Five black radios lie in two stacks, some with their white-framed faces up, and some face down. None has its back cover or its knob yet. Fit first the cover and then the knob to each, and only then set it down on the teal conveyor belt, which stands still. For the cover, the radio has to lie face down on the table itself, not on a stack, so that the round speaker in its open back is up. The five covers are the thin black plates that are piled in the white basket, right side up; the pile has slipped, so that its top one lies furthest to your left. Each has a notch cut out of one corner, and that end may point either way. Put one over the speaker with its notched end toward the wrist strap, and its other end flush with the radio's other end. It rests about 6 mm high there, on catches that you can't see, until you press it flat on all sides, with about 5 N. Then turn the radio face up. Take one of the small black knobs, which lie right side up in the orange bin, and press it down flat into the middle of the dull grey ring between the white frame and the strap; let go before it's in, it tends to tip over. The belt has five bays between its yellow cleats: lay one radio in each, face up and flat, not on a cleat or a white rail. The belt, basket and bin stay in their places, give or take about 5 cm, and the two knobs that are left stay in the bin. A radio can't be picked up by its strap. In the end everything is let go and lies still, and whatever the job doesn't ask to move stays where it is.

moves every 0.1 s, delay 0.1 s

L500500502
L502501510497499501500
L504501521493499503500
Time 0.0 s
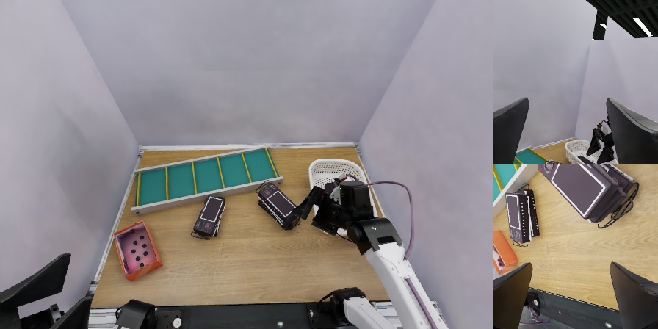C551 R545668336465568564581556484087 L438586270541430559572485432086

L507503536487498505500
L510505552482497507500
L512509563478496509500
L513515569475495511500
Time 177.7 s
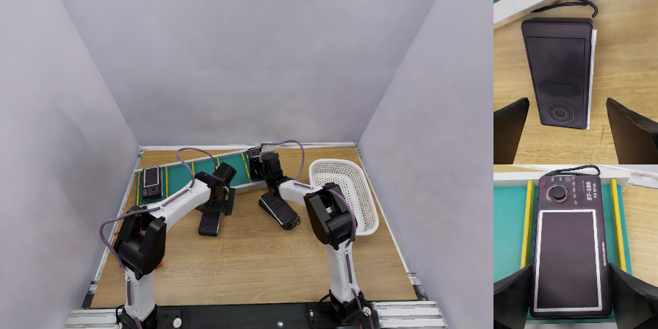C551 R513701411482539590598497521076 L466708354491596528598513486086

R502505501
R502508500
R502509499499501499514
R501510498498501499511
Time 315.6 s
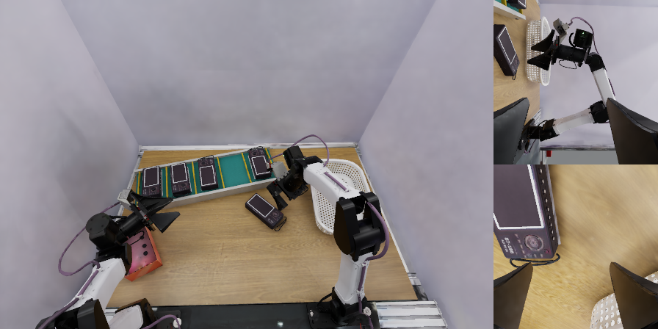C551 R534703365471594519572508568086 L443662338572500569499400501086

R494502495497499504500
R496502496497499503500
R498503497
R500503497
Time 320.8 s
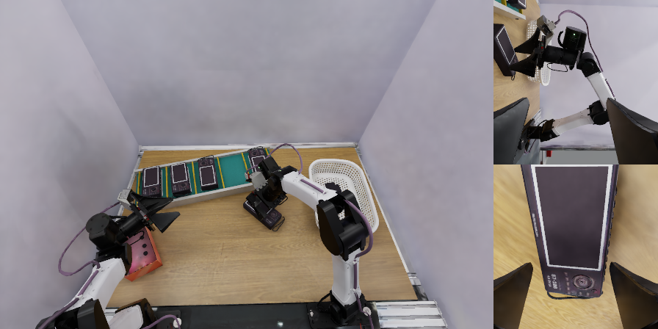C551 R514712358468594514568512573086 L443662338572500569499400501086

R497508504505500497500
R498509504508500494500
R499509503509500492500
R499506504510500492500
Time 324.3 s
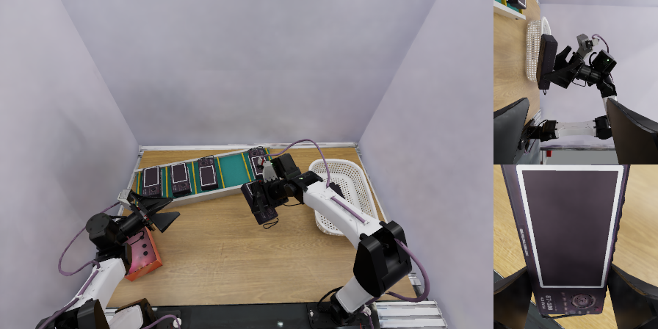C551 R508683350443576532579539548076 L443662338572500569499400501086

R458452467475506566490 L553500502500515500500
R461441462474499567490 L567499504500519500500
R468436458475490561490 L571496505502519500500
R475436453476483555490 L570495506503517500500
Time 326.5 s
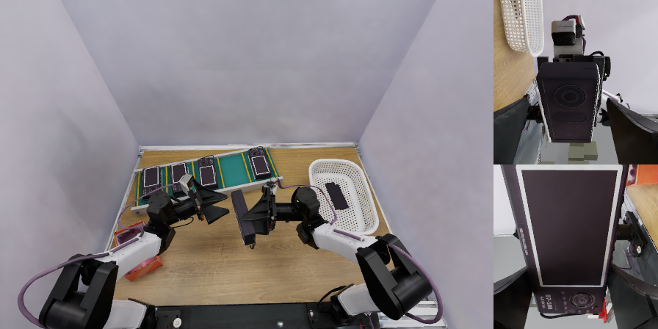C551 R495660328400502505502600501076 L485663340592500540500400501086

L525500486500503500500
L527500486500503500500
L523500489
L521500492
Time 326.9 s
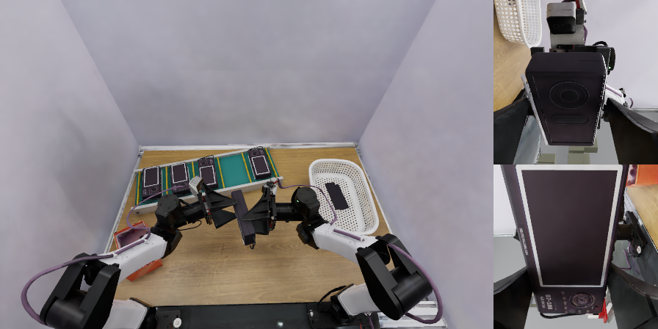C551 R495660328400502505502600501076 L493663335594500535500400501086

L512500497
L505500501
R500498501 L499500504
R500498501 L498500503
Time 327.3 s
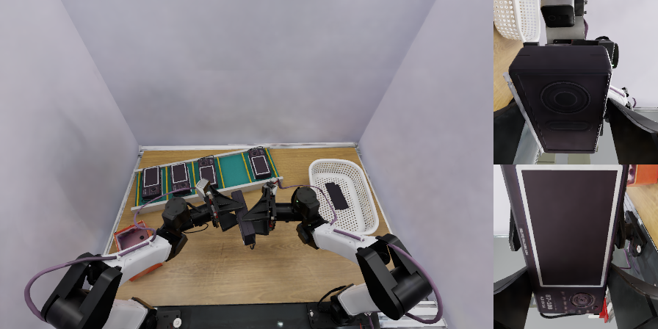C551 R495660328400503505503600500076 L498663332594500535500400500086

R500498501 L498500502
R500497501
R500497501
R500497500
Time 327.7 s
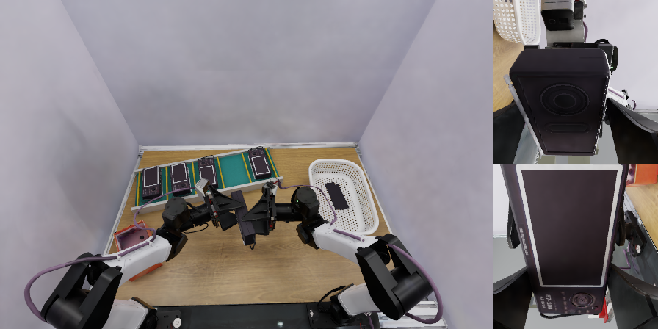C551 R495660328400503505503600500076 L498663333593500536500400500086

R500497500
R500497500
R500497500
R500497500
R500498500
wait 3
L500501499500501500475
L500501499500501500475
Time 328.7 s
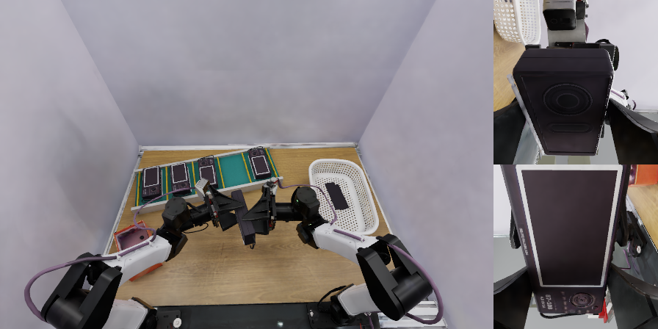C551 R495660328400503505503600501076 L498663333593500536500400500083

L500501499500501500482
L500500500500501500486
L500500500500500500486
L500500500500500500486
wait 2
R500500500500500500514
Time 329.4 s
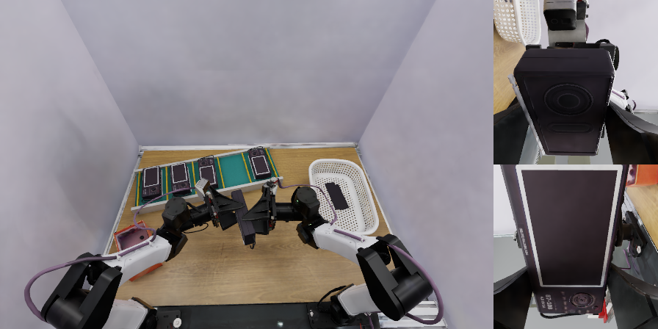C551 R495660328400502505503600501076 L498663333593500536500400500076

R500500500500500500511
R500500500500500500510
R500503500
R500503500
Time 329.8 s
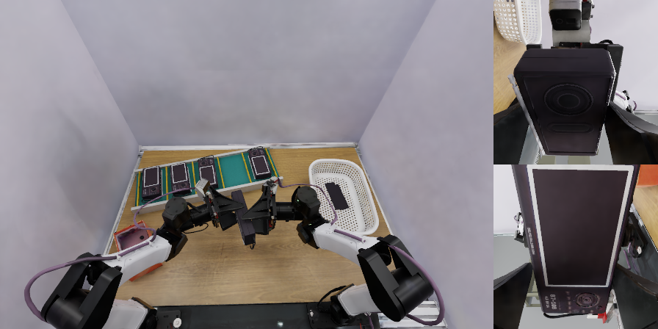C551 R495659328400502505502600502086 L498663333593501536501400501076

R500503500
R500503500
R518503505
R536503509
R558505521500504497500
R572507528501507494500
R571515538504514487500 L504508496505503509490
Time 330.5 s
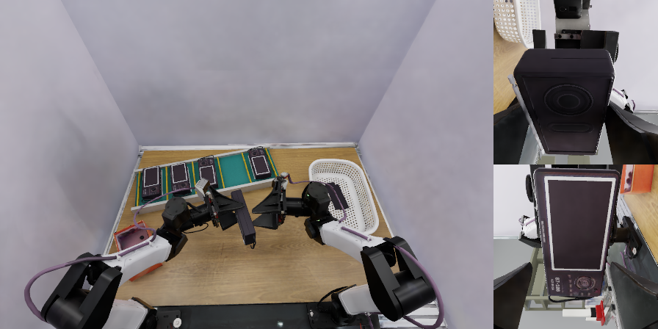C551 R507658334401502512502600504087 L498663333593501536500400501076

R563523546504519481500 L507515492510506519490
R558532550502523475500 L512525486517510532490
R558542551499525471500 L516526481524515541490
R564549551496525465494 L516527475528521545490
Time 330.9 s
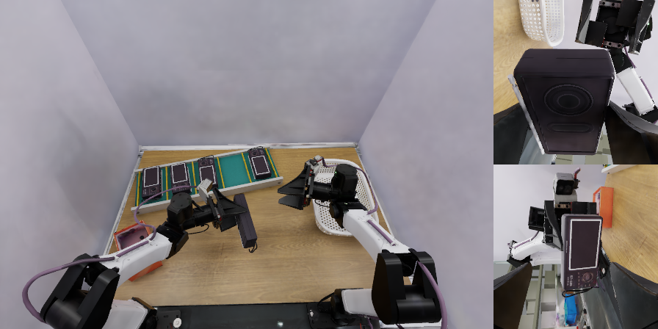C551 R528656352408513536520597517087 L499670332593516532519402494076

R568555551493523461494 L511535474529523548490
R574559545488518455495 L503543473528527549490
R577560538485514451500 L497548472526530549490
R582560528481507448500 L494550472524534548490
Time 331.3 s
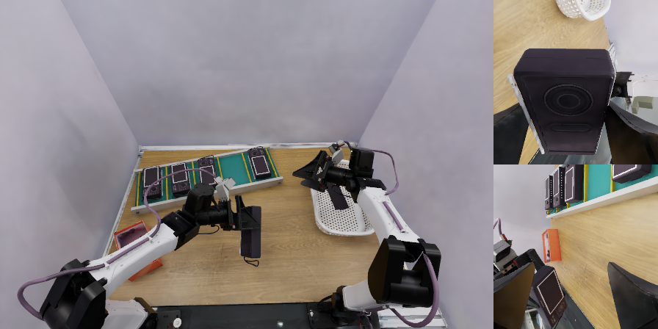C551 R548661372430539560556582513081 L505676325586546520551424459076

R585560519477502446500 L490549472523537547490
R590562509471495445500 L488544471522541545490
R592561501466489445500 L486539472521544542490
R589562491463485448500 L484535473519547540490
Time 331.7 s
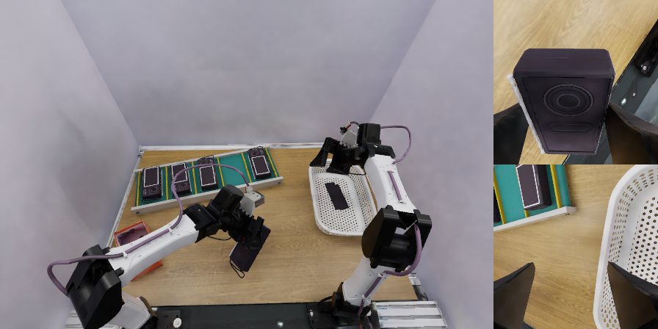C551 R571669389463571560590543504081 L506689318564576507554461426076

R585562482460483451500 L481533474517548538490
R561571470463486465500 L479532475515549537490
R540576466467490478500 L478532476513548536490
R520580463472494490500 L478537480511542532490
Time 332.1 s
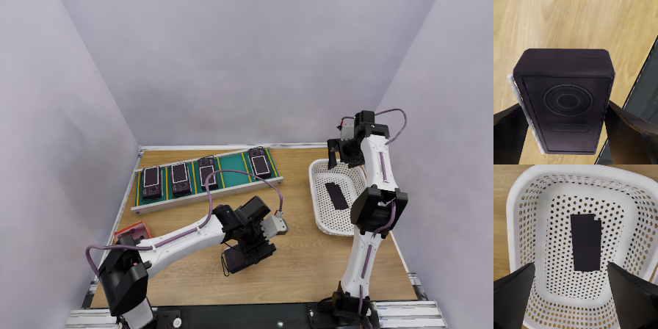C551 R591684395495592540599501511081 L505699312537593498522489403076

R511579472479497496500 L478542483509535528490
R506571480484498499500 L479540490505523520490
R505562486487500500500 L480537495503514514490
R504544489490500501500 L481533496501507510490
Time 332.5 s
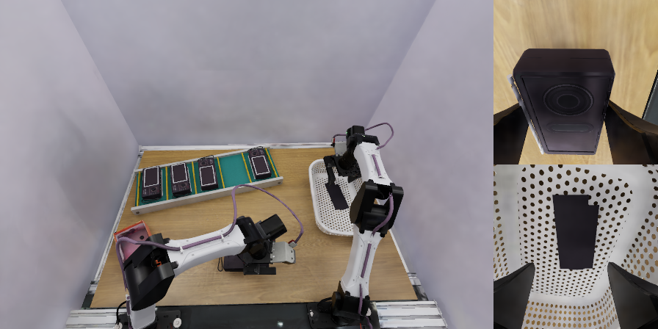C551 R594702389499597525599497515081 L503709308517599498491500400076

R503531489492501501500 L484530496500504508490
R502525485491501501500 L487521497500502506490
R502524483490501501500 L488514497499502506490
R501523481490501502500 L487509496499501506490
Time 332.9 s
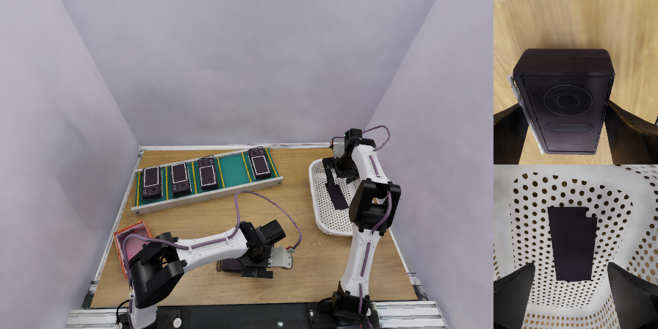C551 R595706391500596527599496515081 L502716309514599499487501401076

R501523480489501502500 L486508495499501506490
R500521482490500502500 L486508494499501507490
R500516486492500501500 L485508494498501507490
R499508489494500501500 L485507494498501507490
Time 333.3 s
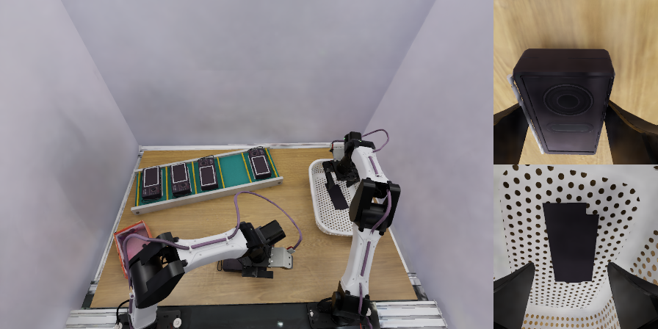C551 R595710388499598521599498515081 L502716309515599499487501401076

R498501493 L487505494498501506490
R499498498 L489503495498500505490
R499497500 L493501496499500504490
R500497502 L497500498
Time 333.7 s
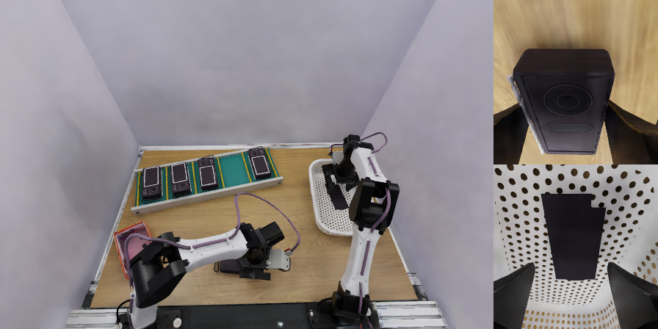C551 R595712385498599517599499515081 L499718308511599498486499401076

R500497503
R500497503
R500497504 L502499500
R500497504 L503498500
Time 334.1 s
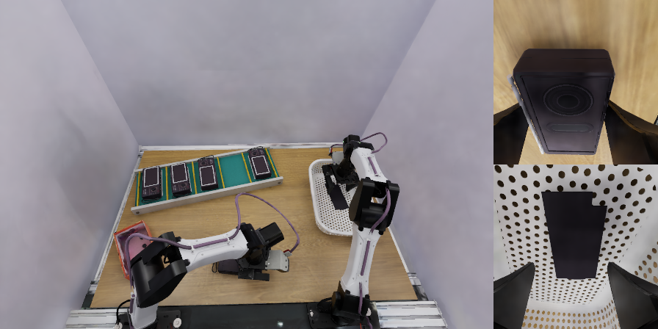C551 R595712385498599516599499515081 L498718308508600497486498401076

R500498504 L503498500
R500499502 L503499501
L502499501
L502499501
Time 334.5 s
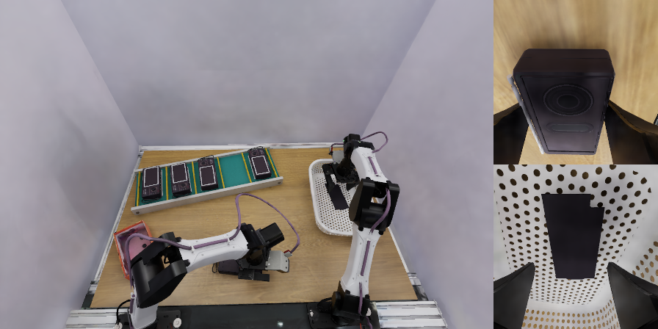C551 R595711386499598517599499515081 L498718307508600497486498401076

L502499501
L502499501
R502510500 L501503501
R504518499 L500508500
R504518499 L500507500
R503516497 L500507500
R503510499 L498507500500500501514
R503506499 L498507499500500501511
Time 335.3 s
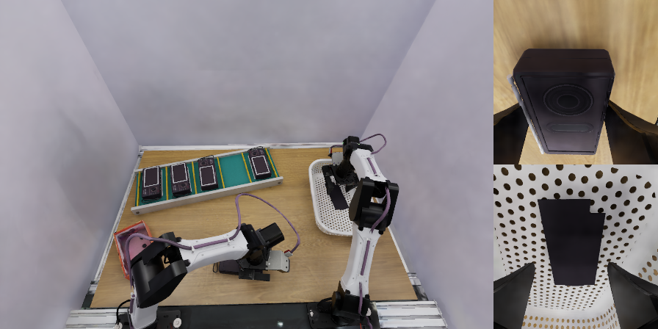C551 R595714386499598517599499515081 L499718308509600498486499401076

R502506498 L498506499500500501510
R502506497 L498506499
R502505497 L498506498
R501503498 L498506498
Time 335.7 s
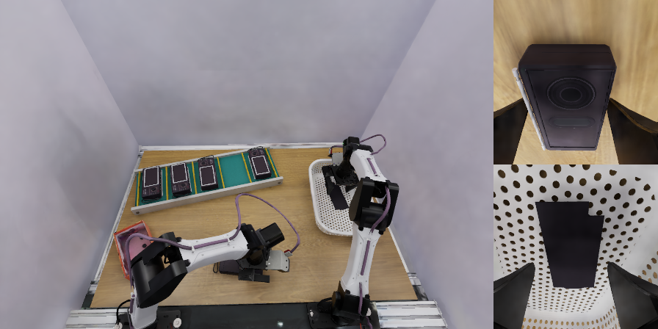C551 R596716386499598518599499515081 L499718308509600499486500401086

L498505498
L499491499
L500476500
L501459500
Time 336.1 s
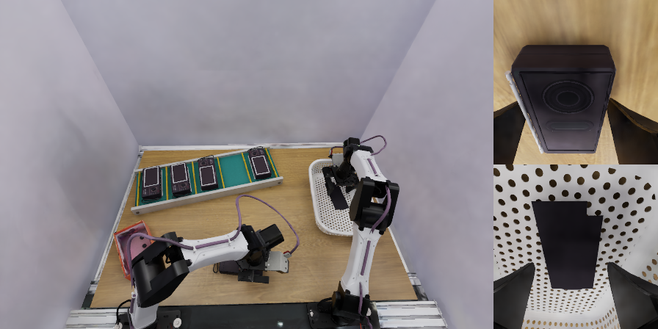C551 R596716386499598517599499515081 L498720307507600498486499401086

L502444501
L488437515501494498500
L469436526501487498500
L447449539500480499500
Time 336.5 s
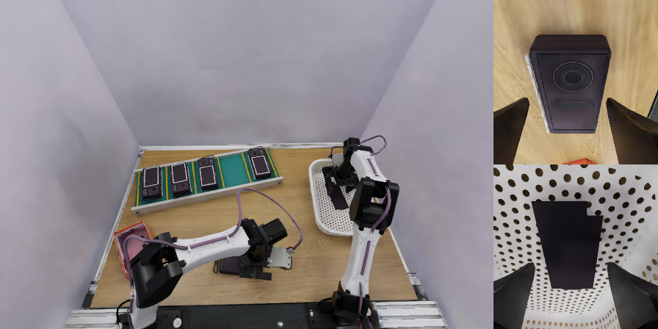C551 R596716386499598517599499515081 L498710309507600498487499401086

L433462551499474499500
L430473552499472499500
L430480548499473499500
R500503500 L430484541499474499500
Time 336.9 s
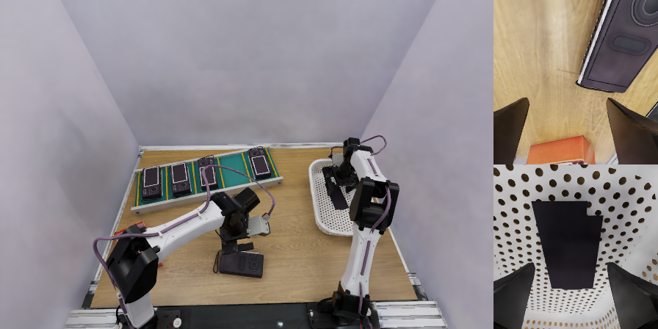C551 R596716386499598517599499515081 L480701326508600501515500401086

R500507500 L430484538499475498500
R500510500 L436484533499477498500
R500511501 L443483529500480497500
R500508502 L460483520500486496500
